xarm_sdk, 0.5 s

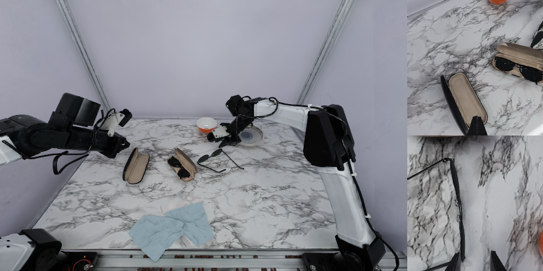R 433 -80 84, 10 50 -86, 86 39 33, 29. L 293 260 202, 63 -30 -72, -47 -88 -5, 0. Camera -94 0 571, 77 -1 -64, 0 -100 1
right.set_servo_cartesian([432.5, -79.9, 84.0, 159.2, -23.4, 123.1])
right.set_gripper_position(260)
left.set_servo_cartesian([293.5, 259.6, 202.1, -176.2, -43.7, -30.9])
left.set_gripper_position(0)

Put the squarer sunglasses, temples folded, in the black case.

right.set_servo_cartesian([427.0, -76.6, 54.6, 162.1, -23.2, 122.6])
right.set_gripper_position(257)
